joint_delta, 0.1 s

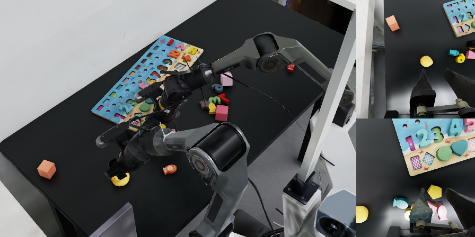R joints 49 137 -108 -21 55 66, 388 50 25, 32 -2 -95, -13 -99 -2, 51. L joints -4 82 -37 -9 20 10, 312 266 107, 46 -7 -88, -15 -99 0, 49. Camera -267 723 1117, 43 -50 -75, -77 -64 -1

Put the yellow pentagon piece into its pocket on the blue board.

R500508500500500500499 L500500500500500500501
